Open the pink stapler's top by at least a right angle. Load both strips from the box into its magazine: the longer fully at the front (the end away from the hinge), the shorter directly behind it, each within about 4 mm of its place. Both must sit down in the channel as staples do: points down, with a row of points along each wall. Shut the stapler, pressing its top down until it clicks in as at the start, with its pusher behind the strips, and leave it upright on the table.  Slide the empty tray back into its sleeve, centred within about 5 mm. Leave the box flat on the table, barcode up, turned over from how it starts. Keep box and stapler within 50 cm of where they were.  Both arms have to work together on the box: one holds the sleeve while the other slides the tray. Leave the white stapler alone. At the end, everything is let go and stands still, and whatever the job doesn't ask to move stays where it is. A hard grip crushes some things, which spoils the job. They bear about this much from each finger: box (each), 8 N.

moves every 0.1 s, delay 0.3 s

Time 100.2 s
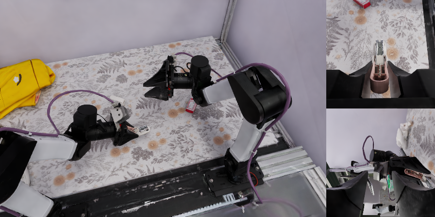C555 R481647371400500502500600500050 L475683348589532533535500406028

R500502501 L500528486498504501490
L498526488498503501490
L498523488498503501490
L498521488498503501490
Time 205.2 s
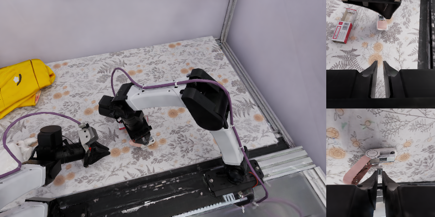C555 R481691343512598516587482546010 L450686332584535541544499410012

R491500510501499504500
R491502510501499504500
R491504510501499504500
R491503509501499504500
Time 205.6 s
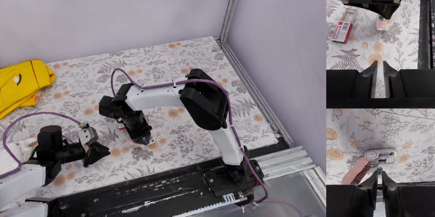C555 R482692343512598516587481546010 L450686332584535541544499410012

R492502508501498504500
R493501507501498503500
R494500507501498503500
R495500507501498503500
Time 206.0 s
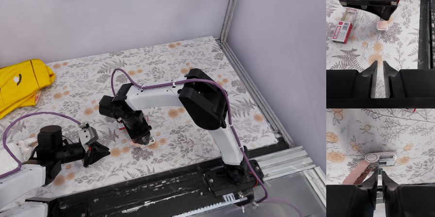C555 R481693344512598516587482546010 L450686332584535541544499410012

R494500507501498503500
R495500506
R496500505
R497500502
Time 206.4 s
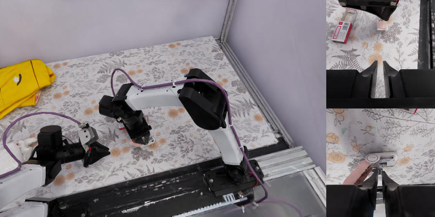C555 R481693345511598517587483547010 L450686332584535541544499410012

hold
hold
hold
hold
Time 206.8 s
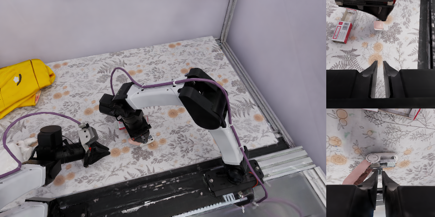C555 R480693346509598517587484547010 L450686332584535541544499410012

R501495499
R501492499
R501488499
R500484500
R500484500
R499484500
R498487501
R497489503500501500500
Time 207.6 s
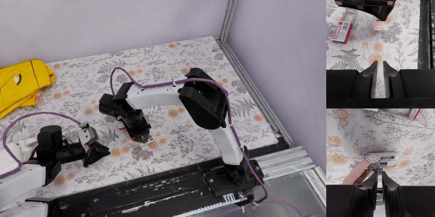C555 R480692346509598517586484547010 L450686332584535541544499410012

R495491505
R495493506500502500500
R498497505
R501497502
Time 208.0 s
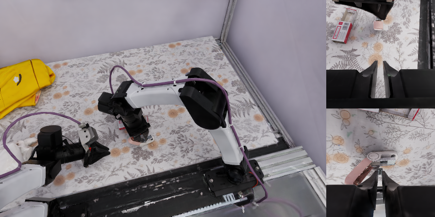C555 R478690346508598518587484547010 L450686332584535541544499410012

R502496501
R501495500
R500494500
R500494500
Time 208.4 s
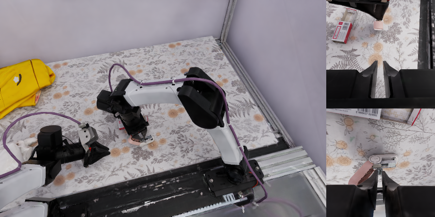C555 R478691348509598517587484546010 L450686332584535541544499410012

R500495500
R501498500
R502500499
hold
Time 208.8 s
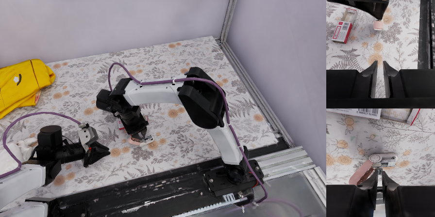C555 R477690348508598517587484546010 L450686332584535541544499410012

hold
hold
hold
R500502501
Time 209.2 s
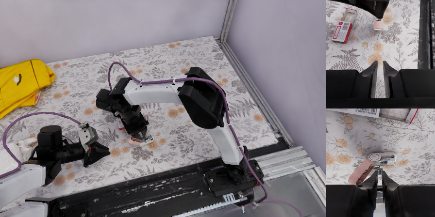C555 R478690348509598517587484546010 L450686332584535541544499410012

R501503501
R501504501
R502506501
R502507501
R502509501
R502510500500501500500
R503510500
R502510500
R502510500
R502510499
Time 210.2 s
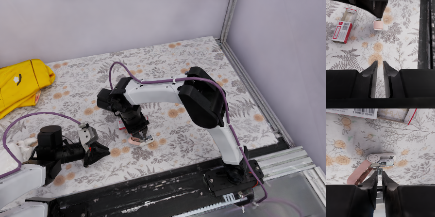C555 R478690348510598517587484546010 L450686332584535541544499410012

R502509499
R502508499
R502507499
R502507499
